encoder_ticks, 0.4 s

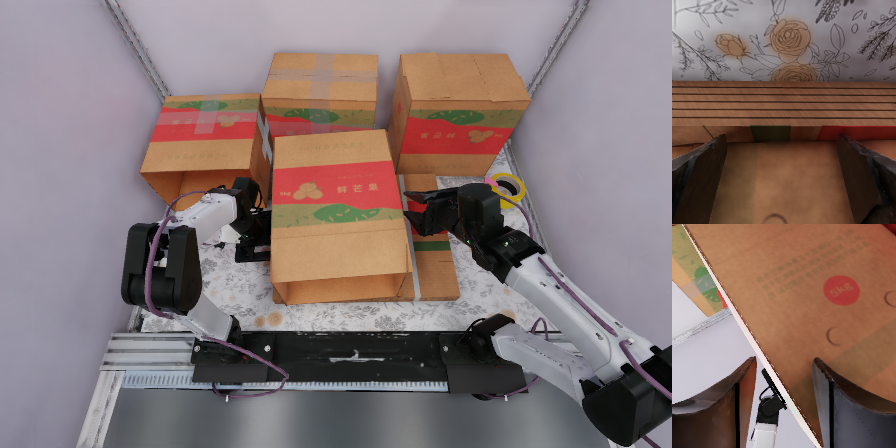R joints 25 56 42 -17 0 101, 289 -129 235, 77 37 -51, -54 -5 -84, 44. L joints -6 94 55 -50 10 -98, 271 213 54, 1 -18 -98, 100 3 0, 86. Camera -113 29 855, 49 2 -87, 0 -100 -2
2330,2680,2529,1854,2050,3196,44,1975,3112,2675,1484,2157,934,86

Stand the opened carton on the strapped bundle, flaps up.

2196,2784,2358,2239,1809,3084,0,2040,2988,2613,1558,2211,1037,87
